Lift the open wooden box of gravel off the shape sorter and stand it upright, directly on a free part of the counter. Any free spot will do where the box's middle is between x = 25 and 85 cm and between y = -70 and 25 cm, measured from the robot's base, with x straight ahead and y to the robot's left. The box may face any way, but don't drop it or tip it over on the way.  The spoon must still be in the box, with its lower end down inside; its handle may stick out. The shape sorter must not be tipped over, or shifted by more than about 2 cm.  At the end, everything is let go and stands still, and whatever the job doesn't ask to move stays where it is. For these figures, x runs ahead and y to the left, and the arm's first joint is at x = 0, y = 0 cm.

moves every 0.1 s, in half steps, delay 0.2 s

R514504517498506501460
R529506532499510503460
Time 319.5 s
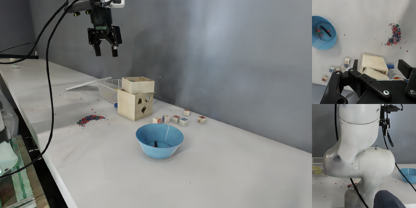C519 R452513411510599507414505550088e343449344

R557512562498520505460
R581516588498528505460
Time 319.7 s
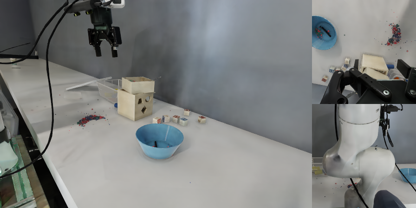C519 R452513412509599506414505551075e344449345

R597520609498534508463
R606526617496536509472
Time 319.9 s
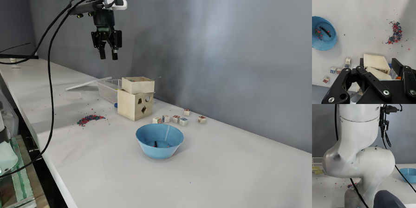C519 R456514415509599506417504556056e348447349

R610530620497538511482
R611530619497538511491
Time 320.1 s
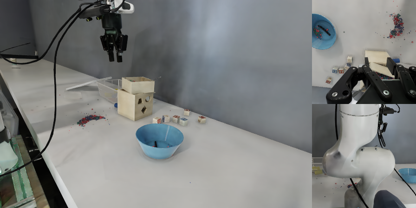C519 R461516422507600504422503563036e355446356

R610534617496538509500
R608536614496538509500
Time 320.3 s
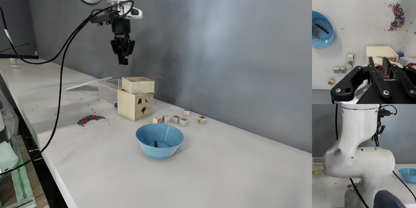C519 R468519430505600503428502569028e364445364

R591534598498532508500
R574530580498526508500
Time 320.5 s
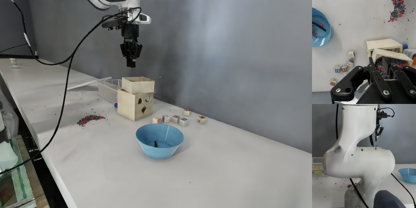C519 R476522438504600501434501576028e372446372

R550518557498520508500
R534506541498514505500
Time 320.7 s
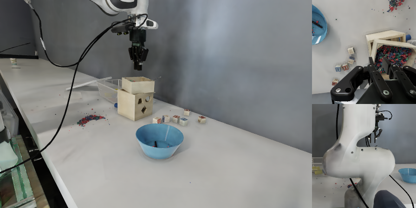C519 R482526444503600501440501580028e379448379

R519496526500510504500
R510490518502506504500
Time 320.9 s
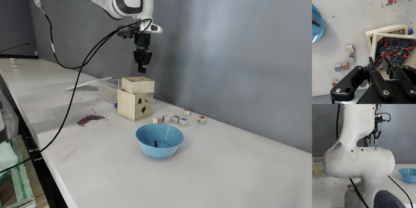C519 R485528447501600500442501582028e383450382

R502488512502506504500
R500488509
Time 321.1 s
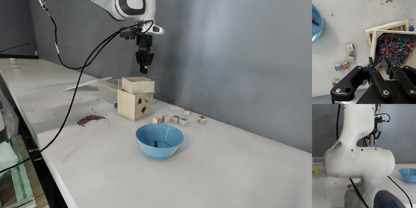C519 R486528448501600500443501582028e384450384

R499490507
R499492507
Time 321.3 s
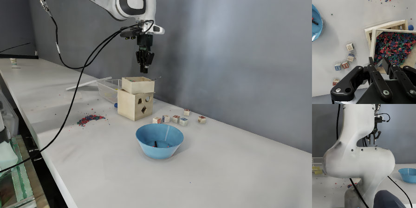C519 R486528448501600500444501583028e384450384

R501494506
R502498504
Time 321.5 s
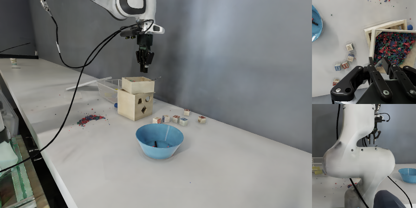C519 R486527448501600500444500583028e384451384

hold
hold
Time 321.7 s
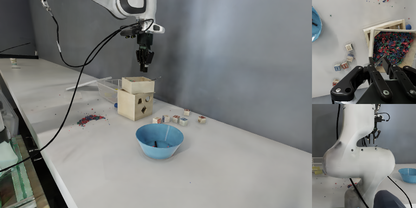C519 R486527449500600500445500583028e385451384

hold
hold
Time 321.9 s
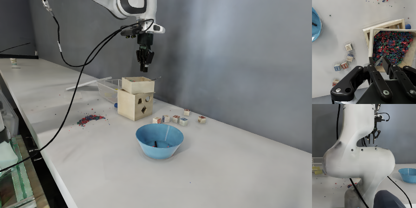C519 R486527449500600500445500584028e385451385

hold
hold
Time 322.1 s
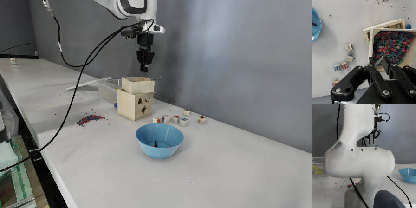C519 R486527449500600500445500584028e385451385

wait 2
R497526495
R497552490500504500500
R497580490
R501600493
R501590497
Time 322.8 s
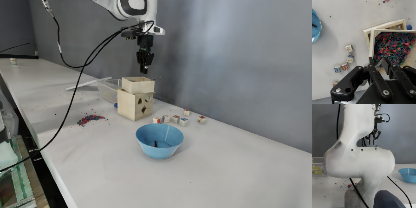C519 R485531448499600499446500584028e385451385

R500572500
R500544500
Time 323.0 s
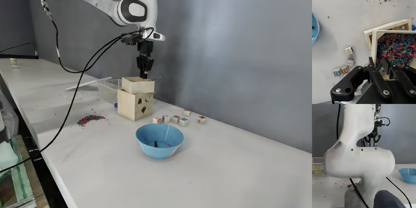C519 R486539447498600499447500584028e386452386

R500526500
R500514500503500496472
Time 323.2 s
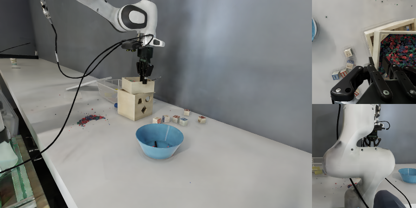C519 R486543447498600499447500585028e387452386

R500508500503500496472
R500506500503500496475
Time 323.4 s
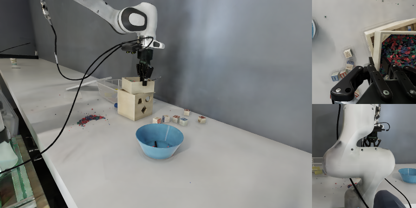C519 R486544447498600499447500585024e387452386

R500506500503500496485
R500506500503500496494
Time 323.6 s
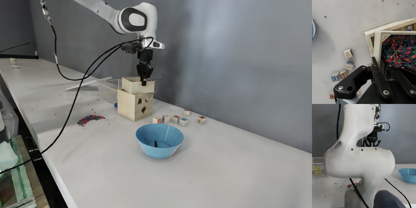C519 R486544447498600499447500585006e387452386

R500506500503500496494
R500506500503500496494
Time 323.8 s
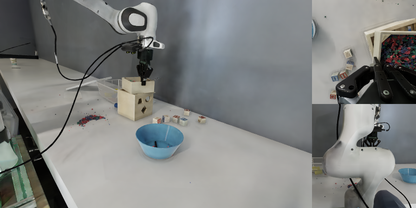C519 R486544447498600499447500585006e387452386

R498506501
R498506501
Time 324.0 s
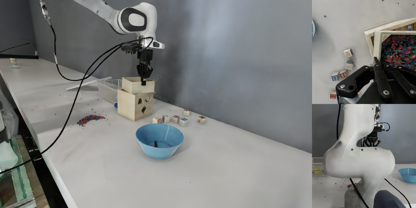C519 R486544447499600499447500585006e387452386

R498506501
R498506501
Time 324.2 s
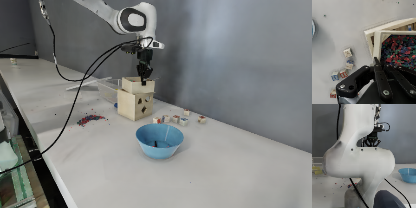C519 R486544447499600500447500585006e386452386

R498494501
R498482501
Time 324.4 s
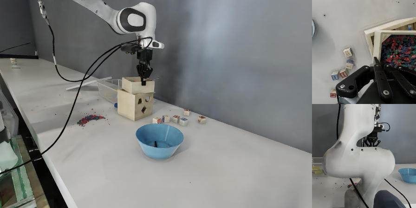C519 R486544447500600500447500585006e386452385

R498456501
R498428501
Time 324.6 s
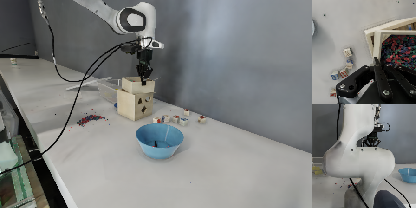C519 R486544447500600500447500585006e386451385

R498418501
R497412499
R496424497
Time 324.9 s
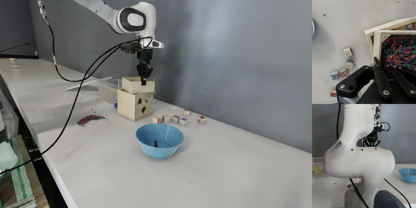C519 R486542448500600501447499585006e386451385

R496438497
R495452496
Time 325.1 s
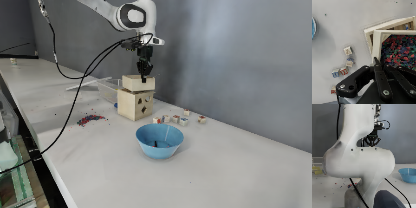C519 R486538448500600501447499585006e385451385

R496458497
R496458497
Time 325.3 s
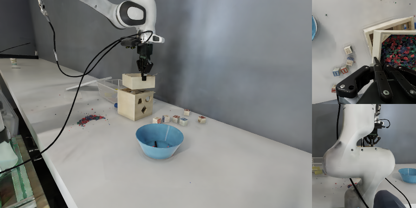C519 R486538448500600501447499585006e385451384

R498458496
R498462496
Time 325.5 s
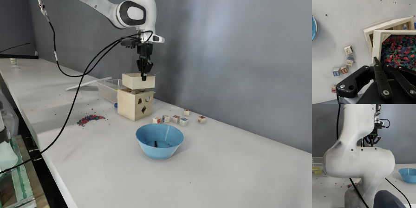C519 R486536448500600501447499585006e385451384

R497474495
R497488495
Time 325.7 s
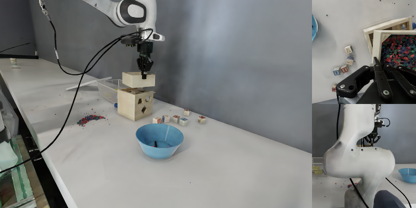C519 R486534448500600501447499585006e385451384

R497500495
R500506496
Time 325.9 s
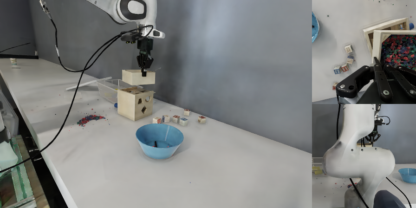C519 R486532448500600501447499585006e385451384

R501506497
R500506500
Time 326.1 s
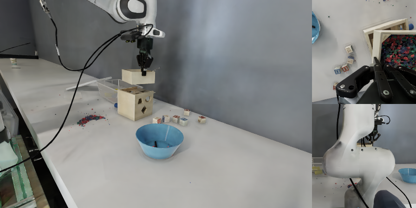C519 R486532448500600500447500585006e385451384

R500506500
R500506500
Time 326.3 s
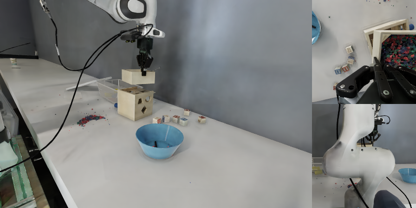C519 R486532447500600500447500585006e385451384

R500506500
R500504500
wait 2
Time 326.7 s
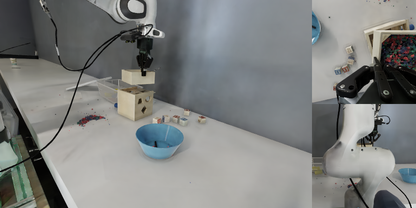C519 R485532447499600500447500585006e385451384

hold
hold
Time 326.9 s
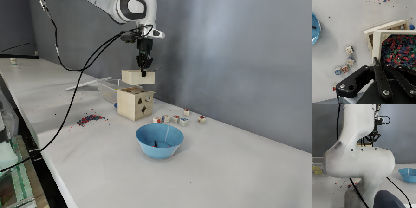C519 R485532447499600500447500585006e385451384

R499500482502498499494
R495500462502496499494
R484500426502492499494
R476496399502488499494
R466492372504486498494
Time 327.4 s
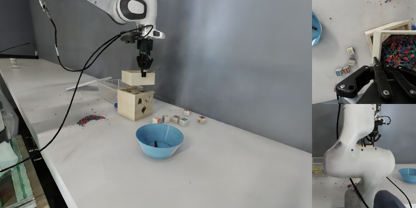C519 R486533444499600499447501585006e384450383

R460490358505484497494
R455492351505482497494
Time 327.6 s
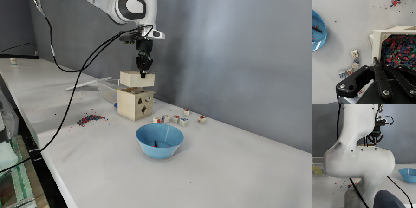C519 R485534435498600498445501584006e381449379

R450494352505482497494
R448506357505480497494
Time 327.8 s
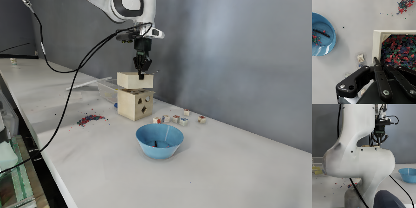C519 R482533421498600497442501582006e376447373

R451518362505480497494
R456548378507480496494
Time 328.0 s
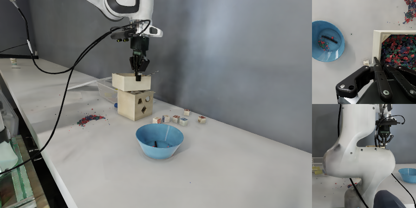C519 R480533413498600497441501580006e372446369

R460576394505482497494
R469606428505482497494
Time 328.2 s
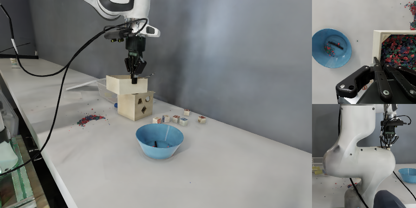C519 R478535402498600498438501578006e368445364

R476626456504480495494
R485638481503484496494
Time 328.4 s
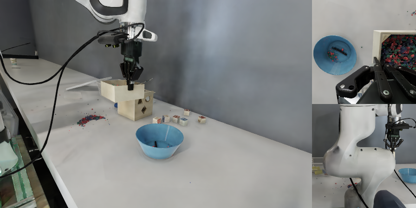C519 R476542395498600499436500576006e366445362

R492644493501488497494
R499632498501492497494
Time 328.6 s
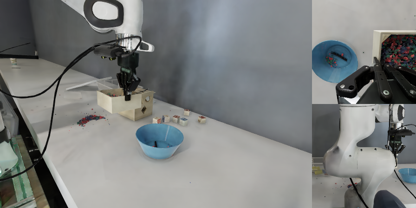C519 R474553393499600500433500574006e367445361

R504618500502494499494
R507592501504496498494
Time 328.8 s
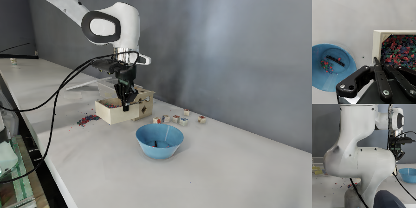C519 R473563392500600499432501573006e370445364

R506570503504496500494
R507548505504496500494
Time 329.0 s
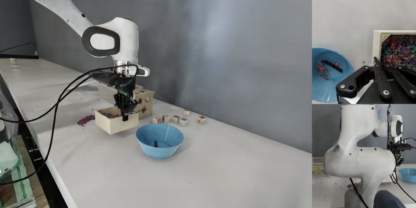C519 R473572392500600498431501573006e374446366

R506532506506496499494
R506520506506498499494
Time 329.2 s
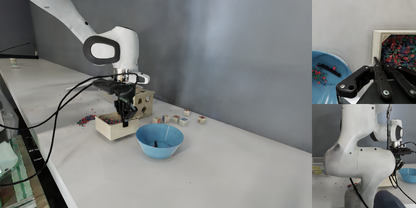C519 R473576392499600497431502572006e376446368

R503516505506498499494
R500514504
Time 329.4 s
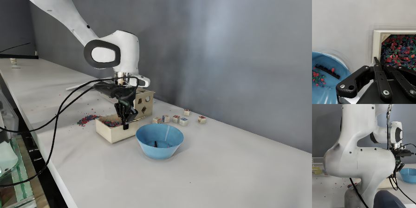C519 R474578392500600498431501572006e378447369

R500512504
R499512503
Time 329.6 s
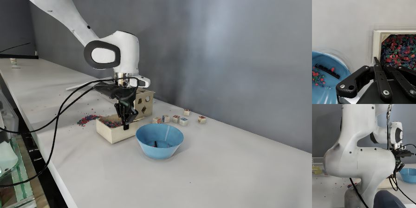C519 R474578392500600498431501572006e378447369

R499512503
R499510503
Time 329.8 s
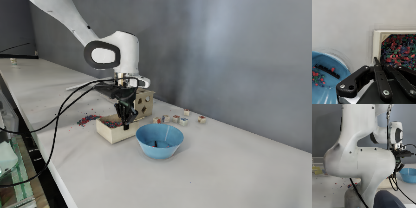C519 R474578392500600499431501572006e378447369

R498508501
R498506501
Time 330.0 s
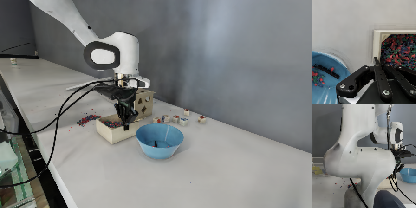C519 R474579392500600500430500572006e378447370

hold
hold
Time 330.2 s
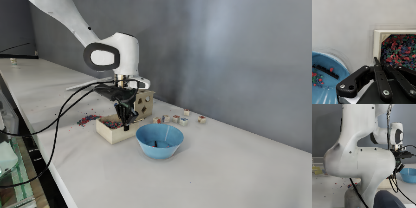C519 R474579392500600500430500572006e378447370

hold
hold
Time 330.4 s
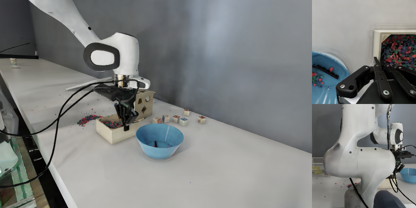C519 R474579392500600500430500572006e378447370

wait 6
R497502499500500500518
R497502499500500500518
R497502499498500501517
